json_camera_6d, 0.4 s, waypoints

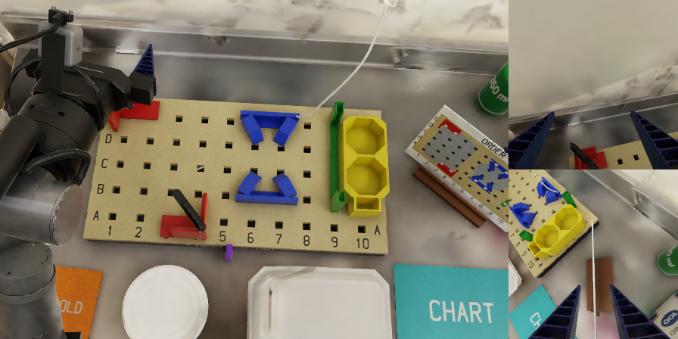R 399 -45 739, -55 -1 83, 66 -61 43, 41. L -198 -179 677, 20 -79 57, 97 23 -2, 103. Camera 857, 3 -34 -94
{"right": {"position": [0.399, -0.045, 0.739], "rotation": [-0.505, -0.790, -0.348, 0.663, -0.613, 0.430], "gripper": 0.041}, "left": {"position": [-0.198, -0.179, 0.677], "rotation": [0.115, -0.561, -0.820, 0.972, 0.233, -0.023], "gripper": 0.103}}

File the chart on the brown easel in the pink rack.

{"right": {"position": [0.374, -0.043, 0.773], "rotation": [-0.506, -0.790, -0.347, 0.661, -0.613, 0.432], "gripper": 0.040}, "left": {"position": [-0.198, -0.179, 0.677], "rotation": [0.115, -0.561, -0.820, 0.972, 0.233, -0.023], "gripper": 0.103}}
